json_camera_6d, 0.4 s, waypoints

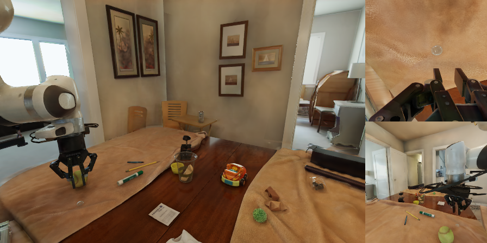R -348 206 596, 10 99 12, 85 -14 51, 25. Camera 445, -1 -96 -27
{"arm": {"position": [-0.348, 0.206, 0.596], "rotation": [-0.525, -0.050, 0.850, 0.846, -0.144, 0.514], "gripper": 0.025}}

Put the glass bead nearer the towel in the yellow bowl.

{"arm": {"position": [-0.360, 0.206, 0.592], "rotation": [-0.525, -0.075, 0.848, 0.847, -0.148, 0.511], "gripper": 0.025}}
